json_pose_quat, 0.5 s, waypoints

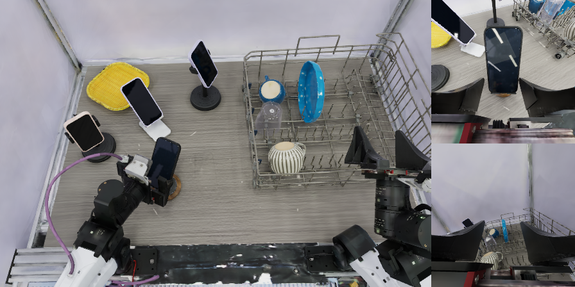R 177 -308 373, 89 -9 44, 1 -98 -21, 87. L 218 208 106, 85 -42 -31, -44 -90 0, 87. Camera -161 16 945, 50 2 -87, -1 -100 -3
{"right": {"position": [0.177, -0.308, 0.373], "rotation": [0.059, -0.521, 0.089, -0.847], "gripper": 0.087}, "left": {"position": [0.218, 0.208, 0.106], "rotation": [0.135, 0.789, -0.182, 0.571], "gripper": 0.087}}

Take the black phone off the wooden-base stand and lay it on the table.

{"left": {"position": [0.228, 0.201, 0.104], "rotation": [0.133, 0.822, -0.192, 0.520]}}
